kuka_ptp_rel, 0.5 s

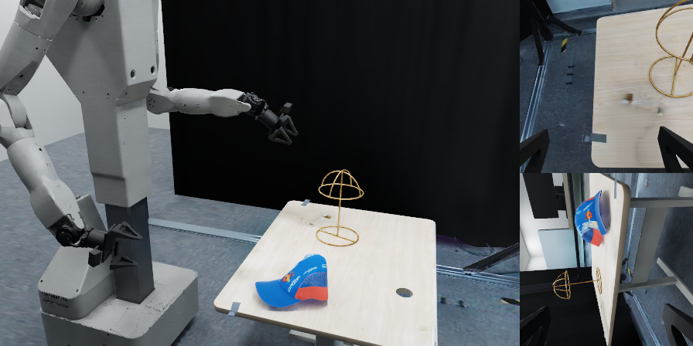R joints 30 -15 -6 69 -91 -20 39, 312 -365 100, 95 22 -22, -22 -5 -97, 89. L joints -6 9 1 -98 1 39 -1, 596 302 310, 79 10 -60, 1 -99 -16, 89. Torso joints -135. Base. Camera 1085 -1347 785, -33 88 -34, 94 35 0

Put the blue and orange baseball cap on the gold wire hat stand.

R: GRIP(89.3)
SET_base({forward 24.8, left 2.4, turn_left 0.00})
